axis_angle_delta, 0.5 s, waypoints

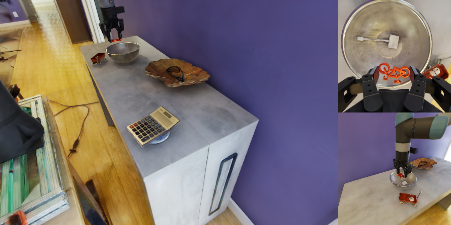R 495 512 129, 0 1 -100, -98 -20 -1, 53. Camera 197 -531 436, 39 66 -64, 84 -54 -4

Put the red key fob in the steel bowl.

position: 2.8 -1.1 -1.5; rotation: -0.06 0.04 -1.00 6.6; gripper: 4.3
